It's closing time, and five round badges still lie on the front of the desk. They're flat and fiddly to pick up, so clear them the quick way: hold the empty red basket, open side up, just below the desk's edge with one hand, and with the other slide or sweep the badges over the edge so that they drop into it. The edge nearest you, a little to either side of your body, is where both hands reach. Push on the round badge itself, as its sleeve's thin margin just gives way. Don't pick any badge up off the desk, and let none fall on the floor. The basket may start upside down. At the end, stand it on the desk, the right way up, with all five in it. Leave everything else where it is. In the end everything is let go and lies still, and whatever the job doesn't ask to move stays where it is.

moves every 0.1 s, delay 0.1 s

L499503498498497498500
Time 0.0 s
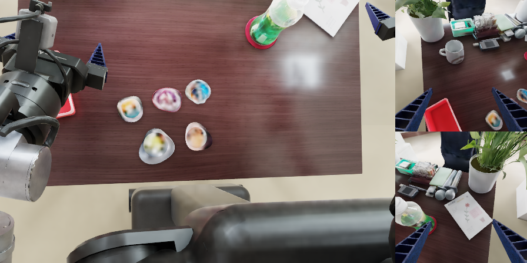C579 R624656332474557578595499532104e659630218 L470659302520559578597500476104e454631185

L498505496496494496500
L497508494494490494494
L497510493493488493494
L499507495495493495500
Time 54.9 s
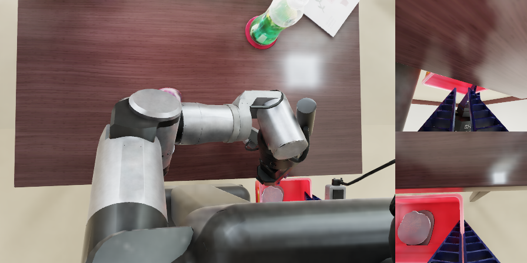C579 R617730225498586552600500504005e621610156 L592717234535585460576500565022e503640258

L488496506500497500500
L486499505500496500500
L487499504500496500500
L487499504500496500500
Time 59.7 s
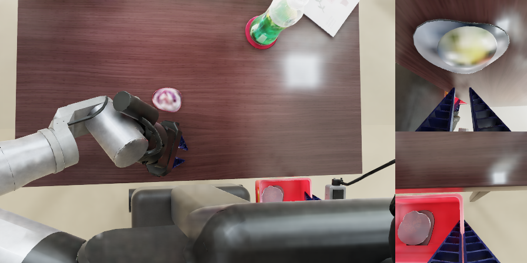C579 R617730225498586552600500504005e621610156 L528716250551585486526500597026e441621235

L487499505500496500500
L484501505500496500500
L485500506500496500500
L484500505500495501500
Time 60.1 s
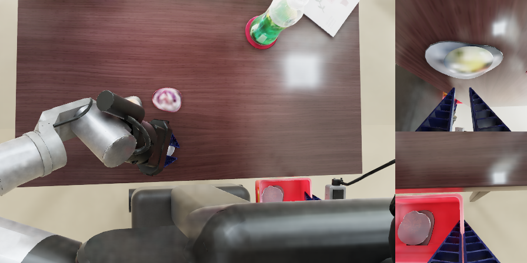C579 R617730225498586552600500504005e621610156 L523716251552585489521500598026e438618233

L485500506501496500500
L486500505500496500500
L488500505500496501500
L489500505500497500500
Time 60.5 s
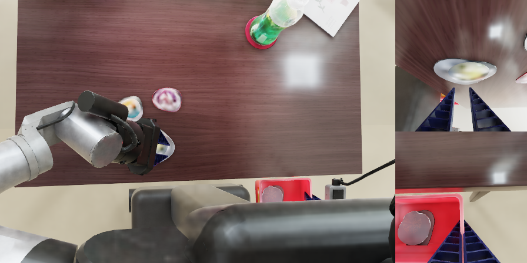C579 R617730225498586552600500504005e621610156 L517716253552585492515500599026e436615231

L487499505500496500500
L484500506501496501500e495495490
L487500504500497500500e496497490
L488500504500496500500
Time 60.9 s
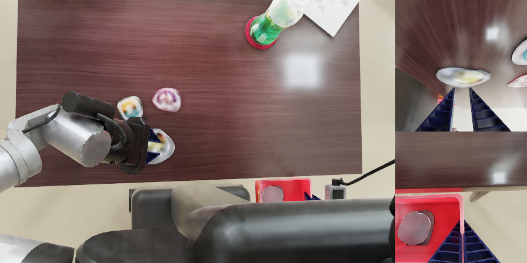C579 R617730225498586552600500504005e621610156 L513716254553585494512500599026e434613228

L488501505500496501500
L490500504
L491500504500498500500
L491500504501497500500
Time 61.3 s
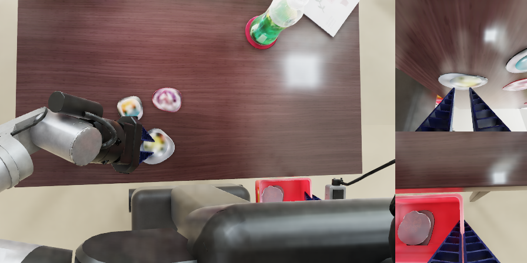C579 R617730225498586552600500504005e621610156 L509716255553585496507500600026e433612226

L491500504
L494499503
L495500503500498500500
L495501503
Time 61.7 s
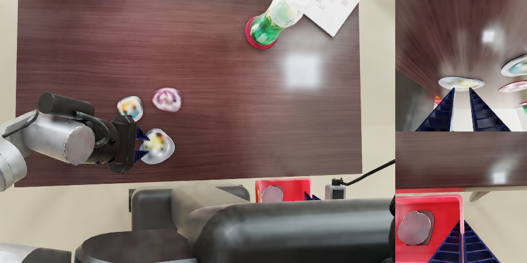C579 R617730225498586552600500504005e621610156 L506716255553585498505500600026e433610225

L494502503
L494502504
L494502503500498500500
L495502503
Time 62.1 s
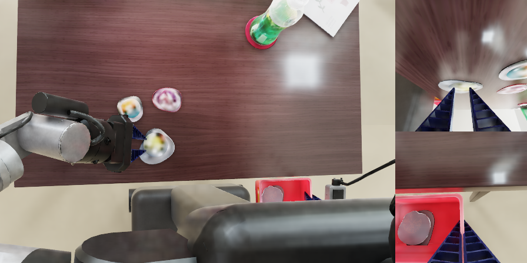C579 R617730225498586552600500504005e621610156 L505717256553585498504500600026e433610225

L495502502
L496501503
L498502502500499500505
L499504502500499500505
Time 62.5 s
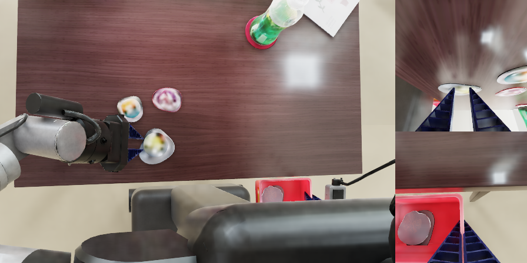C579 R617730225498586552600500504005e621610156 L503718256553585499503500600027e433611224

L499504502
L499503502
L499502502
hold
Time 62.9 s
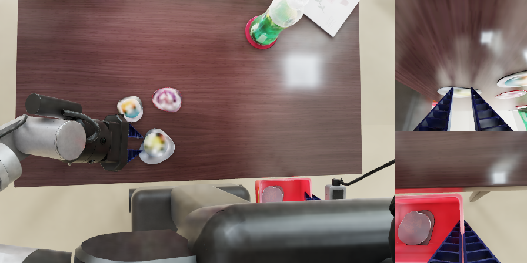C579 R617730225498586552600500504005e621610156 L502719256553585499502500600031e433612224

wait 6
L499500501
L499499501
L501499501
L504499501
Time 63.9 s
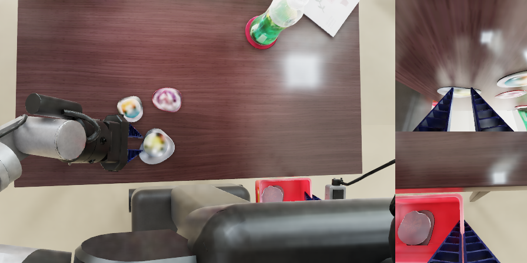C579 R617730225498586552600500504005e621610156 L503719256553585499502500600031e433612224

L509499501
L514499501
L516499500
L515499500500501500500
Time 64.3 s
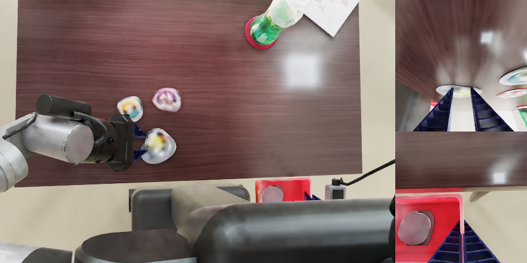C579 R617730225498586552600500504005e621610156 L505719256553585499502500600031e434612225

L513499500
L513500500500502500500
L514500500
L514500499
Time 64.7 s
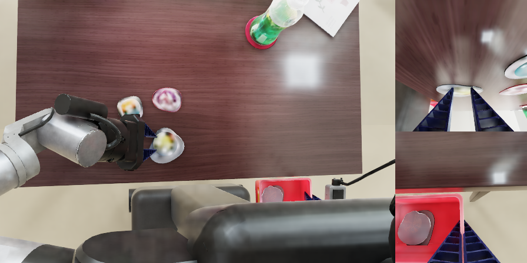C579 R617730225498586552600500504005e621610156 L512719257553585499503499600031e435615227

L514500498499502500500
L515500498
L515500499500502500500
L509500499
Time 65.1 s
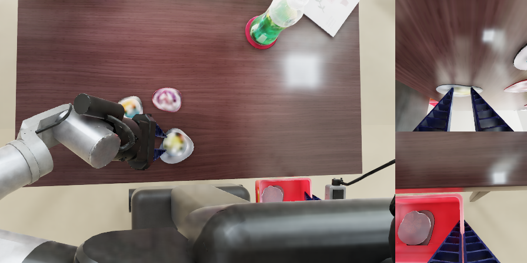C579 R617730225498586552600500504005e621610156 L518719257553585497505500600031e437618229

L509500499
L511500498500501500500
L514500498500502500500
L510500499
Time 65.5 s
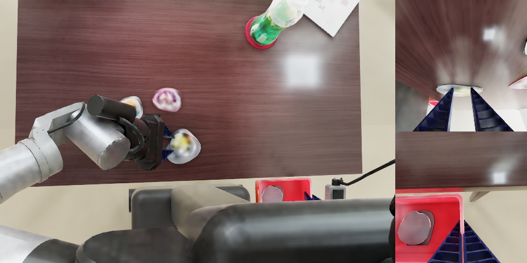C579 R617730225498586552600500504005e621610156 L522719256553585497507499600031e439621229

L510500499499502500500e505509498
L512500498e506510499
L514500499500501500500
L511500499
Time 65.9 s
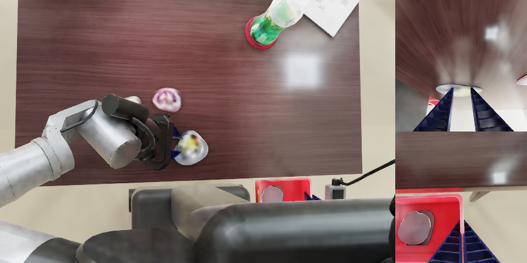C579 R617730225498586552600500504005e621610156 L527719256553585495509500600031e441624230

L511500499500502500500
L513500499
L514500499500502500500
L512500499
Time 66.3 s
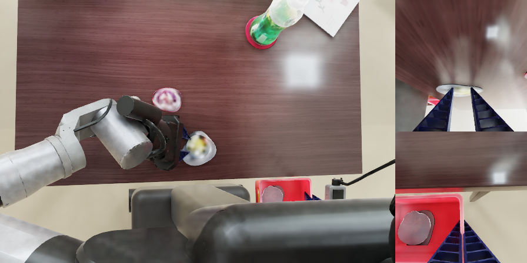C579 R617730225498586552600500504005e621610156 L533719255553585494511500599031e444627231

L512500499500502500500
L513501498
L513501498500502500500
L513501498499503500500
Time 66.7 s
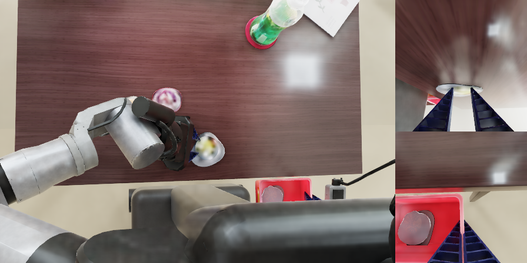C579 R617730225498586552600500504005e621610156 L538719255553585493514499599031e447630233

L513501499499503501500
L513500499e510510500
L513500498500502500500e510510499
L513501497500502500500
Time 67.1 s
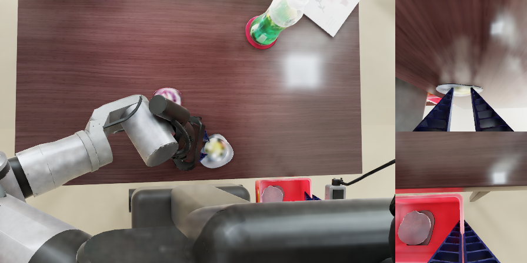C579 R617730225498586552600500504005e621610156 L544719254552585490518500598031e451634234

L506501500
L507500499500502500500
L510501498500503501500
L514501497500503501500
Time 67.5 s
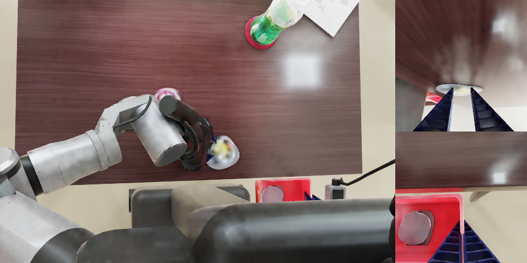C579 R617730225498586552600500504005e621610156 L548719253552585489521500598031e454636235

L513501498500503500500
L506501499
L506501498499502501500
L510501497499502501500
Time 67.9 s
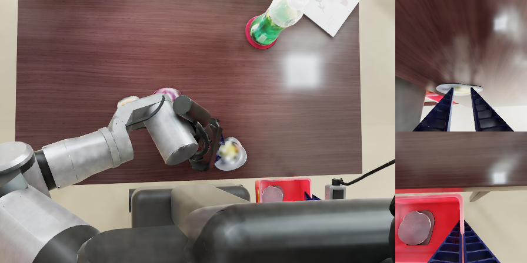C579 R617730225498586552600500504005e621610156 L553719253552585488525499597031e458638237

L513501496500503500500
L512502497500503500500
L507501499
L507501499500503501500
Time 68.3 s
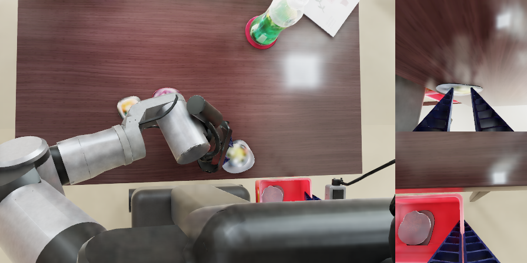C579 R617730225498586552600500504005e621610156 L558719251552584485528500596031e461640239

L510501497500504501500
L513501496500504501500e514508501
L512502497500504501500e514507500
L507501499
